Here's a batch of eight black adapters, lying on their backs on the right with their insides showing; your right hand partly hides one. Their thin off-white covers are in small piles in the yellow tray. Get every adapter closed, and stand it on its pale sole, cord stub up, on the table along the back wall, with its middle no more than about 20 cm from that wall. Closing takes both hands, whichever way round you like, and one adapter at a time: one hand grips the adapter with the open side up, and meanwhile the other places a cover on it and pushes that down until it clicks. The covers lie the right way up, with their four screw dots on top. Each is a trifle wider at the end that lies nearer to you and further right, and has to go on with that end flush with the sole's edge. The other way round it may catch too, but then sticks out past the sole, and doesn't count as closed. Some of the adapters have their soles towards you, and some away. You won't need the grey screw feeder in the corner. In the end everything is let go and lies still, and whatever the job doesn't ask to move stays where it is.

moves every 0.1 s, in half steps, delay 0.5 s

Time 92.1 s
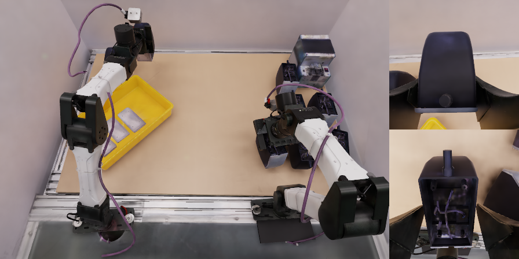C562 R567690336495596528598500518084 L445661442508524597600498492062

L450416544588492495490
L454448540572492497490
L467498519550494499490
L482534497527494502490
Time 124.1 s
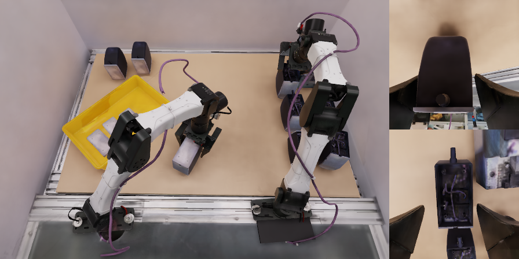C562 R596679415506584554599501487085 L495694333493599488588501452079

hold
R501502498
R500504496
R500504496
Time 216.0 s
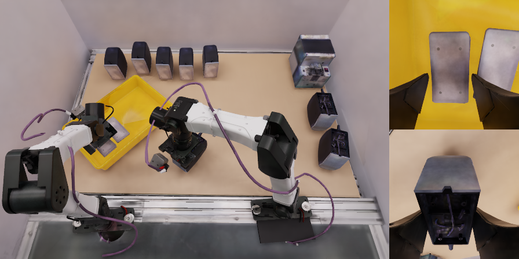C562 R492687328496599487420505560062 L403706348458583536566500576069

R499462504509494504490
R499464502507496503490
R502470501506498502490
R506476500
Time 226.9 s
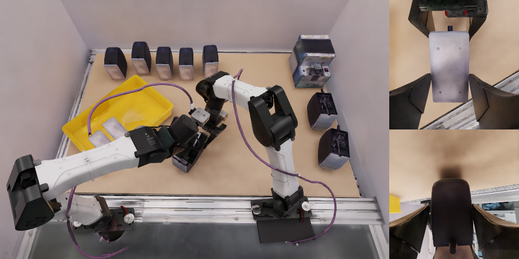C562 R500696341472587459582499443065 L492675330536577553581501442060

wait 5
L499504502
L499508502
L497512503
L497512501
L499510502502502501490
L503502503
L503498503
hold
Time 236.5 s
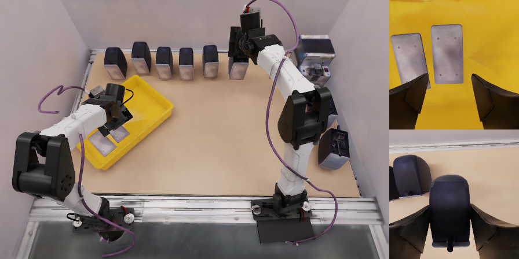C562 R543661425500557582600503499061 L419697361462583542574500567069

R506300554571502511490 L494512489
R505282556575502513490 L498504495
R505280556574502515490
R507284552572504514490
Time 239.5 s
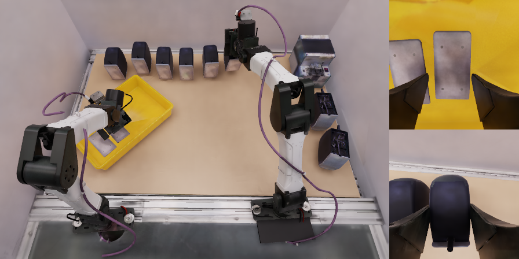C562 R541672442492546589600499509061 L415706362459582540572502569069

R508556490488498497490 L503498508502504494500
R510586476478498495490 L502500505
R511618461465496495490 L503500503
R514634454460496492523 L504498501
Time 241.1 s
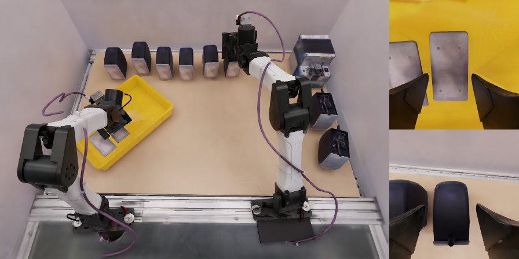C562 R541675444492541591600499509083 L415706363462583541573500568069

R580634340416498488500
R608690345398498487500
R636728344385500486500
R645738338380500488500
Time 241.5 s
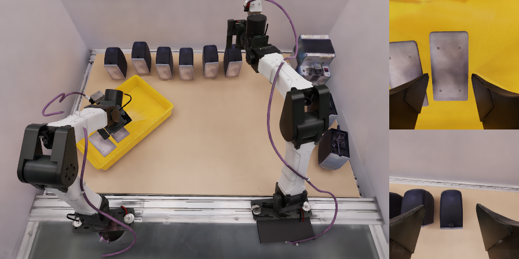C562 R544646433491527596600501509083 L415706363462583541573500568069

R638732329377498494500
R628716321380496499500
R620698315382496504500
R617678312387496508500
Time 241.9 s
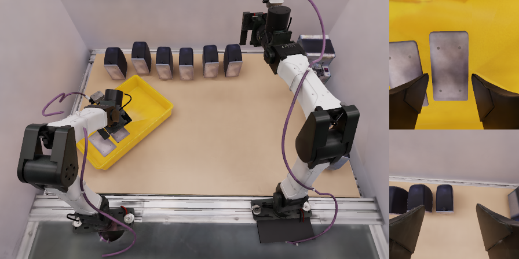C562 R555637421493531595600501507083 L415706363462583541573500568069

R610658313390496512500
R606656316392498517500
R600666316388498522500
R587670322389500529500
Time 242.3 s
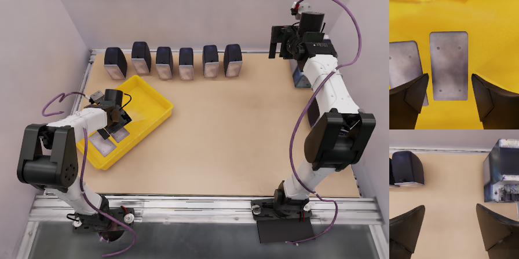C562 R584651408503558581600496499083 L415706363462583541573500568068

R576662328394500533500
R542642353410500535500
R513626376423500536500
R472614392433496538500
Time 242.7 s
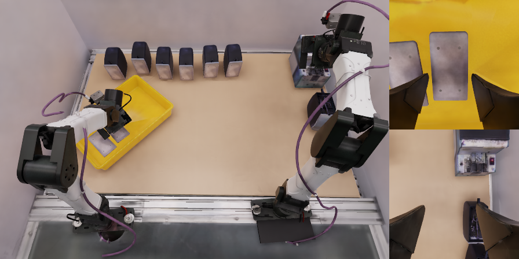C562 R607652397511570570599490494083 L415706363462583541573500568068

R452608401438496537500
R442606403439496538500
R441606405441498539500
R441604405441498539500
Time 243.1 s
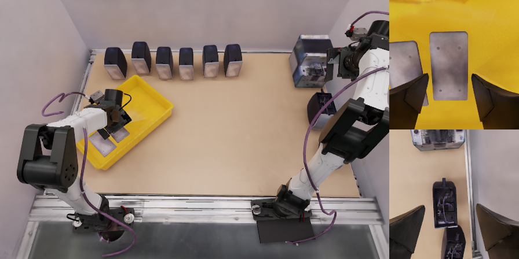C562 R630660386517583553598487489083 L415706363462583541573500568068

R441604405441498539500
R442600408444498538500
R445584411449498536500
R447558416458500530500
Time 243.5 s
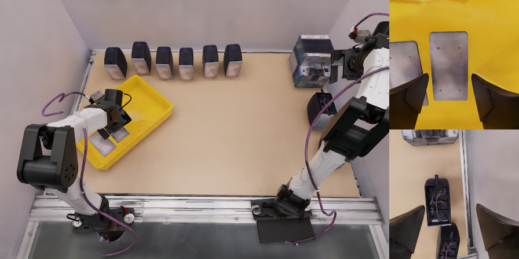C562 R631660385517584552599486490083 L415706363462583541573500568068

R455532426464500524500
R459518436471500518500
R465512447476500516500
R470510456480500511500
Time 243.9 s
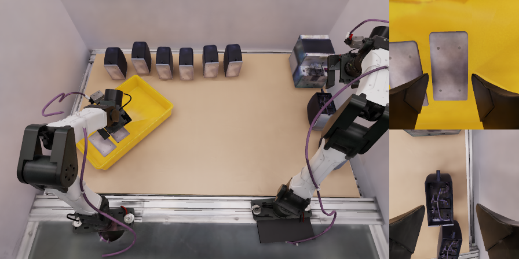C562 R630668384512589544599490492083 L415706363462583541573500568068

R476506464483500510500
R482504471488500508500
R487502480491500505500
R492500488
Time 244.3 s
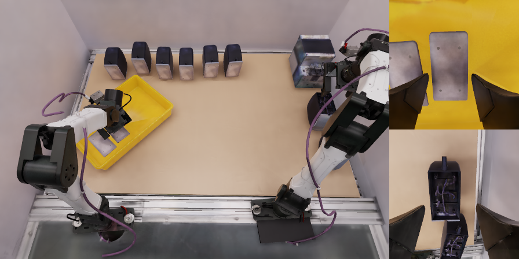C562 R627672379506593536600496493083 L415706363462583541573500568068

R496498494
hold
hold
hold
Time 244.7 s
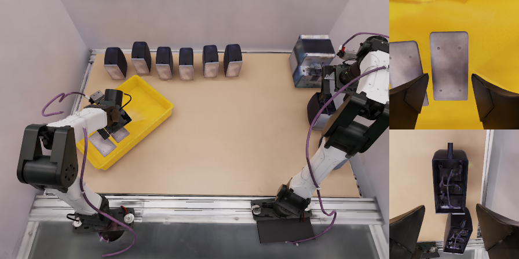C562 R624673374502596529600500493083 L415706363462583541573500568068

hold
R501496503
R503496503
R503496503
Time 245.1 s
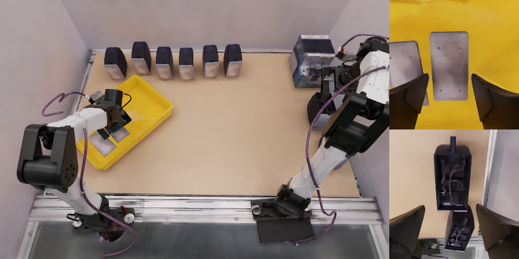C562 R623673373501596528600501493083 L415706363462583541573500568068

R506500511503502497500 L501504503
R510506519506504496500 L500506504
R513520527507506494500 L499508502
R513536531507506494500 L500512500
R512554529506506496500 L500512500
R514566525506506496500 L499510502
R510570517503506497500 L501506509
R507566514501506498500 L501504509
R504548510 L501504509
R503536508498504499500 L501504509
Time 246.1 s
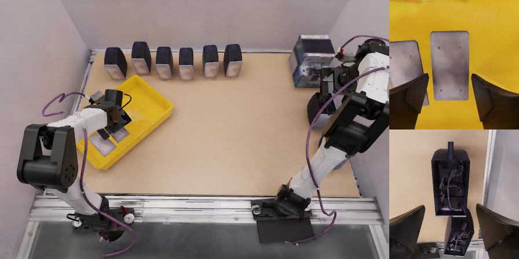C562 R625677375502595530600500492083 L415707362462583540573501568068

R502526505 L501504509
R503514508 L500506504
R503514508 L499506502
R503514508 L500506500
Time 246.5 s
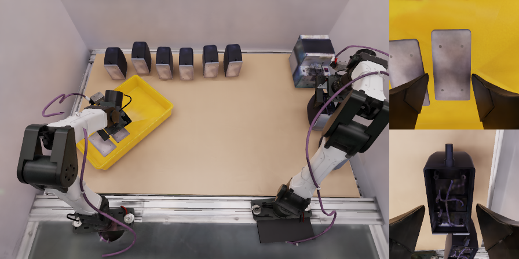C562 R624687375501596529600501491083 L415707362462583540573501568068

R503514508 L499508497
R503514508 L499506497
R502512505
R502510505
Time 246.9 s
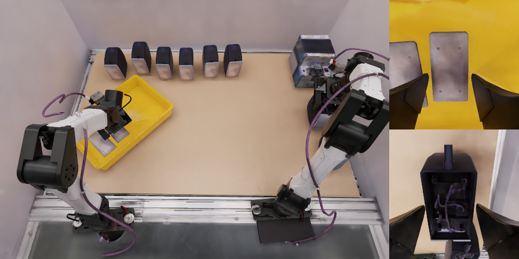C562 R624688375501596529600501491083 L415706363462582542573499568068

R500502504
R501498503
R501496503
R501496503
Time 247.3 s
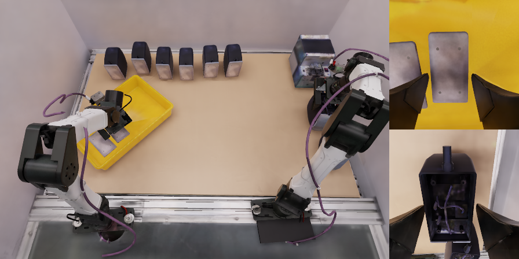C562 R624690375502596528599501490083 L415707363462583541573500568068

R501496503
hold
hold
hold
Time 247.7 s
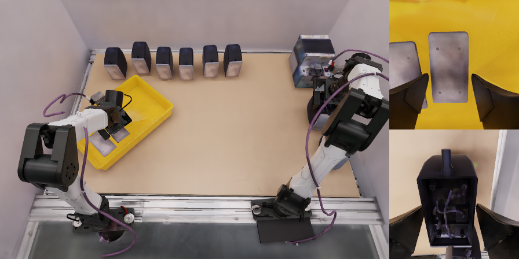C562 R624691375502596527599501489083 L415707363462583541573500568068

hold
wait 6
R501500498500500500460
R501500498500500500460
R501500498500500500469
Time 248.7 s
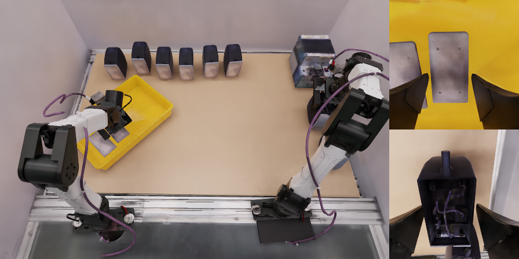C562 R625690376502596528599501489083 L415707363462583541573500568068

R501502498500500500480
R501500498500500500480
R501500498500500500480
R502472501505500498490
R500442504508500497490
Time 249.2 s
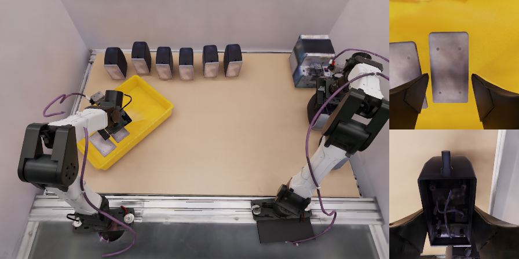C562 R625690376502596528599501489062 L415707363462583541573500568068

R494402509513502494490
R490362513519504490490
R459358527524506488490
R428366534529508486490
R383390518530512490490
R353406501531514493490
R341426472531522497490
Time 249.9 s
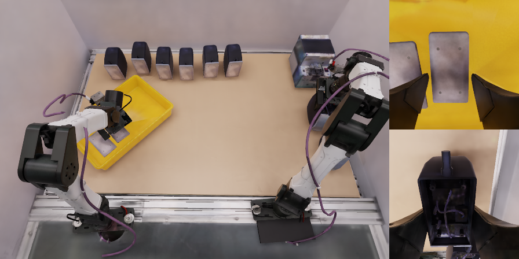C562 R624688375501597526599502489062 L415707363462583541573500568068

R347438458529528499490
R357446453531532497490
R365448456531536497490
R366452459533538498490
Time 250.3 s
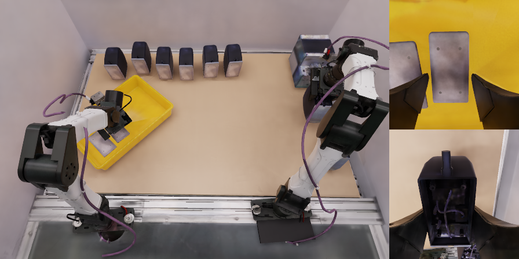C562 R609678378505595530599499488062 L415707363462583541573500568068

R363454460534538501490
R364460458532540502490
R365464456532540502490
R366466452527542502490
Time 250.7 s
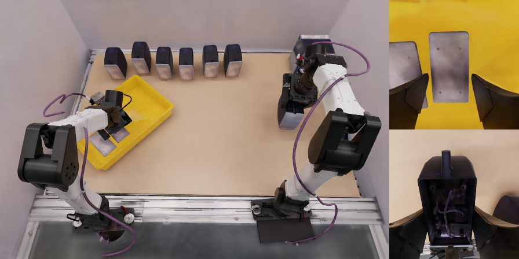C562 R585677368505595530599500484062 L415707363462583541573500568068

R371470446525542502490
R375470441523542503490
R381472443522540500490
R379470451522540500490
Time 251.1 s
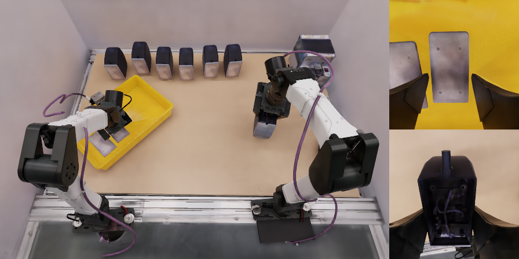C562 R556676357509593535597500475062 L415707363462583541573500568068

R374466460522538498490
R377468463522534500490
R382472461520532499490
R401482467518528499490
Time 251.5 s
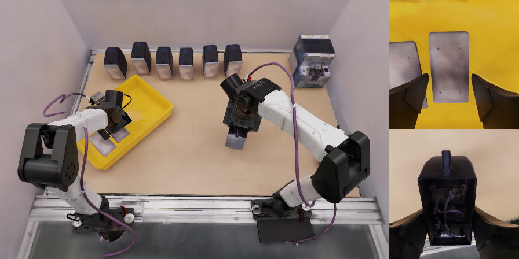C562 R535677346512592536595500469062 L415707363462583541573500568068

R421490472515524495490
R447496483513518494490
R464500492513514494490
R491494501511510494490
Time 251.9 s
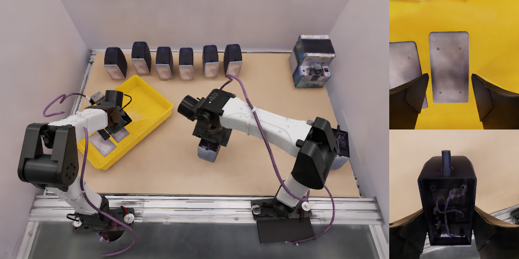C562 R507678335516592536592500460062 L415707363462583541573500568068

R507488505511506494490
R515476510511504494490
R516468513512502496490
R517466511512502496490
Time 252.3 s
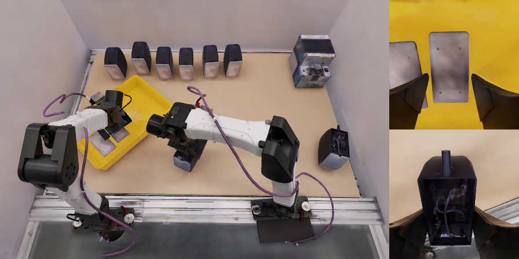C562 R493683329519592535589499455062 L415707363462583541573500568068

R517464511512500496490
R517464511512500496490
R517464511512500496490
R516466513512500496490
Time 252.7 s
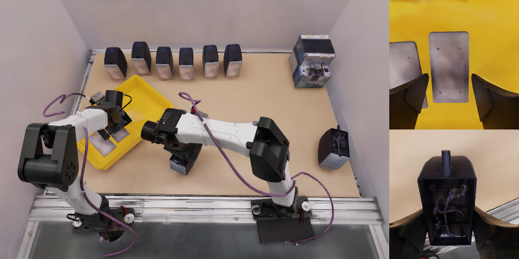C562 R490687327521592534588497452062 L415707363462583541573500568068

R514468512510500497490
R511474511509500499490
R507480505
R506484502
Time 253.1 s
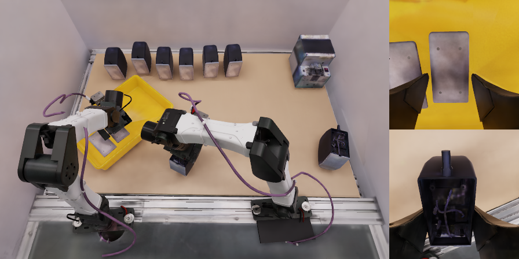C562 R491687327522591534588497452062 L415707363462583541573500568068

R502486501
R500490500
hold
R498504499
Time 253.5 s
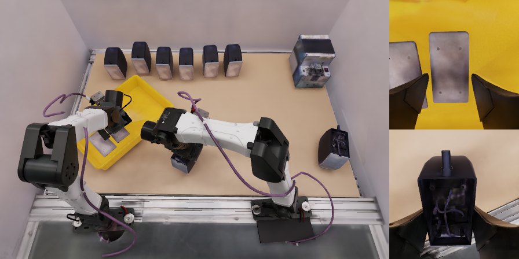C562 R492684329525589538588496452062 L415707363462583541573500568068

R498506499
R498506499
R493512501 L500500500500500500472
R490520503500500504490 L500500500500500500472
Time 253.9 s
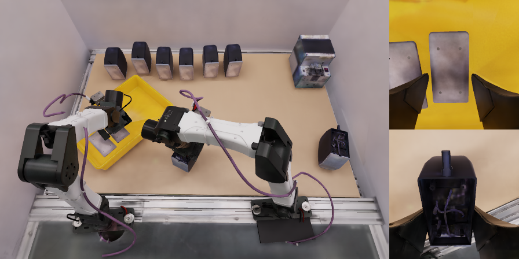C562 R493682329523589539588499452062 L415707363462583541573500568068

R488532504 L500500500500500500480
R488546502 L500500500500500500481
R496552500 L500500500500500500481
R501550498498500499490 L500500500500500500481
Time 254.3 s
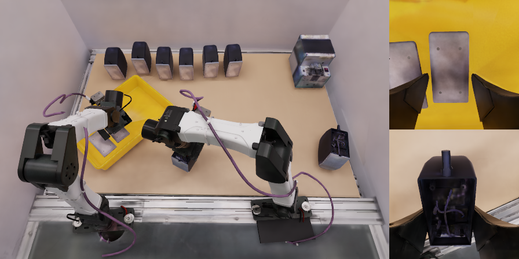C562 R493682329523589539588499452062 L415707363462583541573500568061

R501540498 L501490503
R499532497498500499490 L501482503504500500490
R499534493494500498490 L498456499508498501490
R502538490491500496490 L495430496511498504490
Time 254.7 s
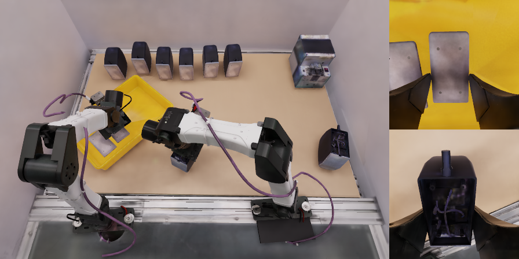C562 R492684329522589540588500452062 L415707363462583541573500568060

R505542487490500494528 L494392487509500510490
R506546485488500493528 L494366483507502516490
R505546483488500493524 L517358474502514516490
R504550480486498492500 L540366460498524514490
